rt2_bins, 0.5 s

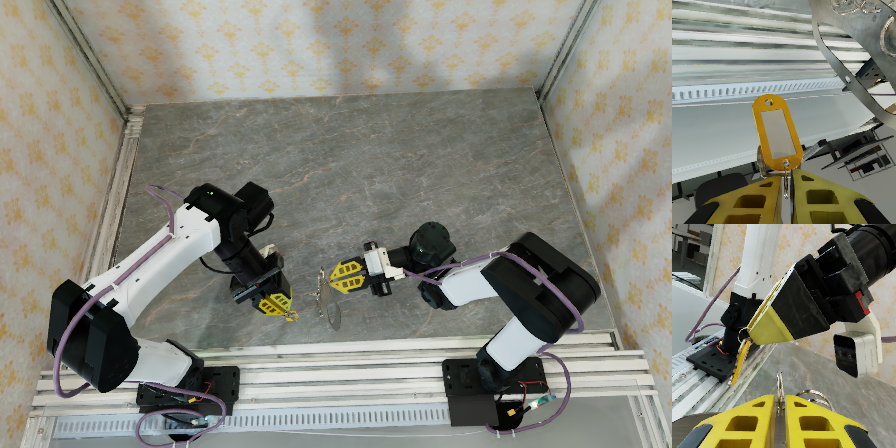R 145 4 187, -26 97 4, 91 23 34, 3. L 101 99 182, -48 -50 -72, 36 -86 36, 3. Camera -170 -3 975, 48 0 -88, -3 -100 -2

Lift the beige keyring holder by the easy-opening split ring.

0 120 136 122 129 113 144 255 128 128 128 128 128 128 255
